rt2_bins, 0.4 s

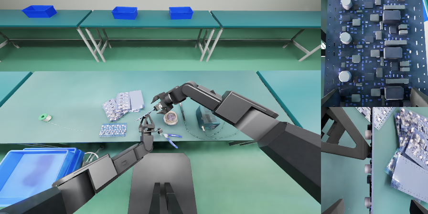R 496 52 217, -2 69 -73, 71 52 47, 63. L 457 110 168, 96 6 27, 22 45 -87, 66. Base. Camera 220 26 702, 50 -1 -87, 0 -100 1

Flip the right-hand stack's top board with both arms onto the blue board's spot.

0 128 132 123 128 128 128 100 131 127 131 128 126 126 188 128 128 128
